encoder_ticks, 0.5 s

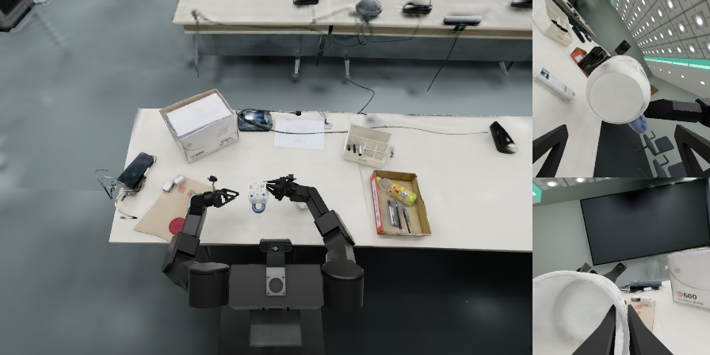R joints -37 12 36 -57 -42 65 -11, 479 34 211, 12 94 33, 98 -6 -19, 10. L joints 22 -30 -22 70 125 -42 -76, 428 174 193, 7 -99 15, -56 8 82, 99. Camera -127 28 1358, 49 0 -87, 0 -100 0
1632,2188,2453,1403,1574,2787,1921,10,2294,1704,1792,2844,3475,1572,1186,99

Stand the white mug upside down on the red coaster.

1636,2167,2442,1441,1604,2822,1863,0,2300,1720,1785,2862,3451,1584,1205,100
